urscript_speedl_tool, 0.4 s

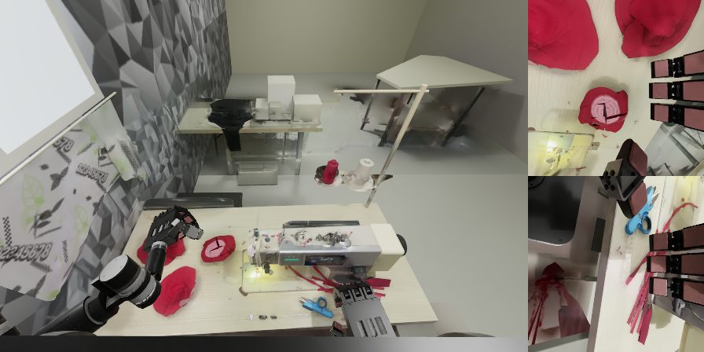R 244 824 212, -79 39 48, 58 19 79, 53, tips -27 91 162, -26 145 172, -32 167 148, -29 187 121. L -272 739 474, 74 11 66, 54 -69 -49, 59, tips -25 -97 160, -22 -158 170, -29 -180 147, -28 -199 118. Base. Camera 884, 0 68 73, 100 1 0

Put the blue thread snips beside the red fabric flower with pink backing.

speedl(in_tool([-0.021, 0.047, 0.073, -0.19, -0.36, -0.42]), a=5) # right
rq_move(166) # right
set_thumb([0.004, 0.002, -0.003]) # right
set_index([-0.013, -0.028, -0.025]) # right
set_middle([-0.012, -0.029, -0.024]) # right
set_ring([-0.011, -0.028, -0.022]) # right
speedl(in_tool([0.000, 0.000, 0.000, 0.00, 0.00, 0.00]), a=5) # left
rq_move(132) # left
set_thumb([0.000, 0.000, 0.000]) # left
set_index([0.000, 0.000, 0.000]) # left
set_middle([0.000, 0.000, 0.000]) # left
set_ring([0.000, 0.000, 0.000]) # left
set_base([0.000, 0.000, 0.003])
